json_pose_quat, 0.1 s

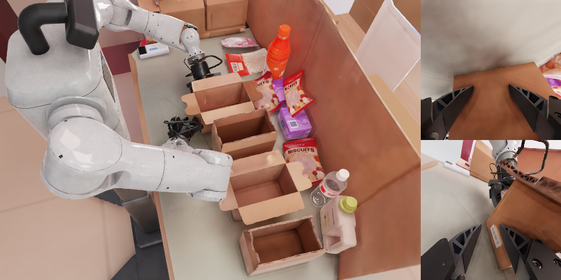R 276 163 43, 47 82 -33, 84 -30 45, 38. L 378 230 51, 12 -77 -63, 98 0 19, 82. Camera 159 -496 993, 15 49 -86, 96 -28 0
{"right": {"position": [0.276, 0.163, 0.043], "rotation": [0.161, -0.583, -0.569, -0.557], "gripper": 0.038}, "left": {"position": [0.378, 0.230, 0.051], "rotation": [0.360, 0.665, 0.610, -0.237], "gripper": 0.082}}

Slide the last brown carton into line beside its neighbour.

{"right": {"position": [0.282, 0.163, 0.044], "rotation": [0.159, -0.584, -0.568, -0.558], "gripper": 0.039}, "left": {"position": [0.378, 0.230, 0.052]}}
